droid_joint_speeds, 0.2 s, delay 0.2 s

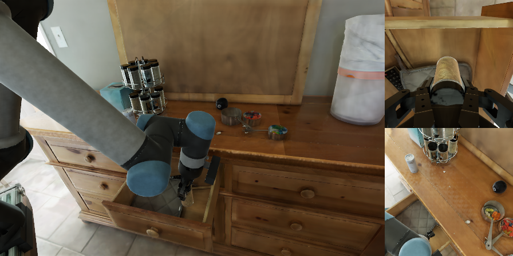R joints -217 -56 111 -131 -85 18, 490 -173 -111, -15 22 -96, -82 -57 0, 41. Camera 284 -554 405, 48 70 -53, 78 -61 -9

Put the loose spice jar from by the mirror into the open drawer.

[0.00, 0.16, -0.01, -0.14, 0.00, 0.00, 1.00]
